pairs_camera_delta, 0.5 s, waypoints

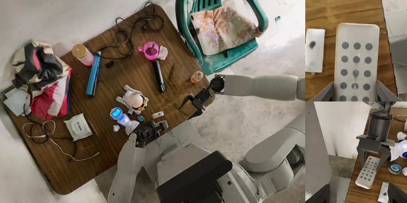R 159 58 1114, -69 68 26, -69 -73 6, 64. L 14 148 1258, 40 -10 91, 38 92 -6, 45. Camera 1314, 0 -8 -100

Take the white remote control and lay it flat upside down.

R: position x=+0 y=+0 z=+0 rotation rx=-0.1 ry=+0.0 rz=+0.1 grip=+1 | L: position x=-1 y=+3 z=+22 rotation rx=-1.7 ry=-2.5 rz=+0.9 grip=-45
